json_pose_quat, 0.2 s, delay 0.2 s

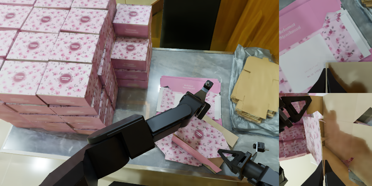R 309 -233 91, 53 74 -41, -23 -34 -91, 2. L 495 -147 71, 41 -26 -87, -54 -84 0, 2. Camera 132 -3 834, 46 12 -88, 14 -99 -6
{"right": {"position": [0.309, -0.233, 0.091], "rotation": [0.515, -0.801, 0.254, -0.171], "gripper": 0.002}, "left": {"position": [0.495, -0.147, 0.071], "rotation": [0.072, 0.930, -0.270, 0.240], "gripper": 0.002}}

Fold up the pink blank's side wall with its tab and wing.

{"right": {"gripper": 0.014}, "left": {"position": [0.494, -0.147, 0.070], "rotation": [0.073, 0.930, -0.270, 0.240], "gripper": 0.000}}
